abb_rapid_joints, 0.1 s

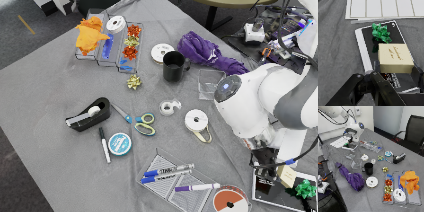R joints -28 40 35 -113 28 132 52, 552 183 109, -19 66 -72, 96 28 0, 49. Camera 902 52 777, -31 -34 -89, -74 67 0
MoveAbsJ [-28.2,39.8,34.6,-112.7,28.0,131.7,52.3], vmax, fine, tool0;
g_MoveTo 49.3;

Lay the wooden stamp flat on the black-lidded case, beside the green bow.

MoveAbsJ [-29.0,46.5,35.1,-107.2,29.6,128.9,50.6], vmax, fine, tool0;
g_MoveTo 8.8;
